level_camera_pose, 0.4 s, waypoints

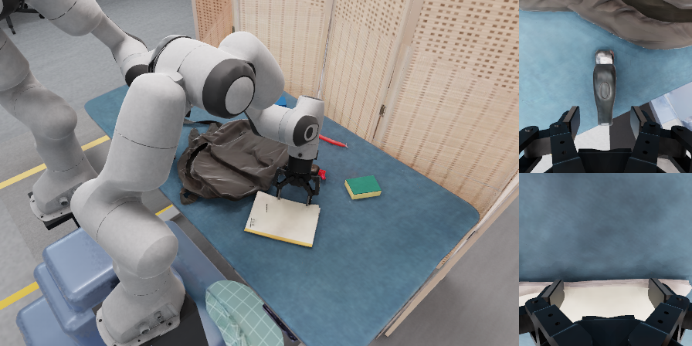R 107 924 737, -13 90 -41, 96 1 -27, 85. L -342 837 945, -30 95 -5, 17 0 -99, 52. Camera 942, 0 73 68, 100 0 0
R527731434487590459596501473085 L415709486470595495517500401052

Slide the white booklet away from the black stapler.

R526733418481591462589500455085 L414712486470595494517500401052
